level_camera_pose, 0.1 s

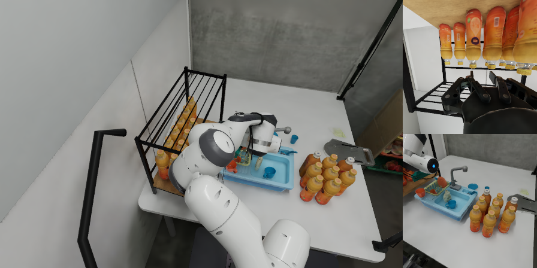R 34 835 759, -89 14 43, -43 0 -90, 52. Camera 1152, 0 76 65, 100 0 0
R509709440411514543457500410052

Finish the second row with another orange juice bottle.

R508709440411514543456500410052
